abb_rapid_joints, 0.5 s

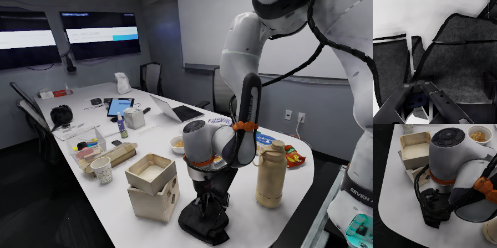R joints -13 40 28 -138 -63 160 53, 366 187 30, -8 -2 -100, -29 96 1, 61. Camera 32 516 603, 71 -57 -42, -66 -75 -10
MoveAbsJ [-13.1,40.3,27.7,-137.6,-62.6,159.8,53.4], vmax, fine, tool0;
g_MoveTo 61.0;

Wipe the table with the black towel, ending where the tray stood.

MoveAbsJ [-29.2,28.3,44.9,-143.1,-42.6,149.0,34.1], vmax, fine, tool0;
g_MoveTo 79.8;
